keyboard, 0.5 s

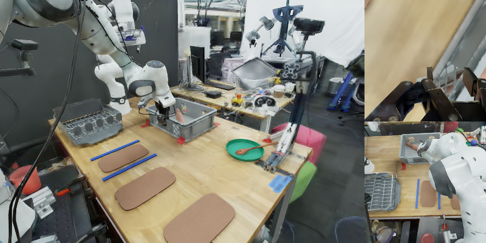R -110 417 889, 2 93 36, 23 -35 91, 46. Camera 546, -2 43 90, 100 5 0

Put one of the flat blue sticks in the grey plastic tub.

> a25 f16 s55 k7 q19 l3 x6
